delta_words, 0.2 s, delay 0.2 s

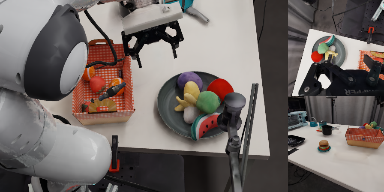R 35 834 703, 23 93 -30, -96 17 -20, 88. Camera 1107, 0 81 58, 100 0 0

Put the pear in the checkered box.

R right 28 down 20 away 5 tipaway 4 cw 17
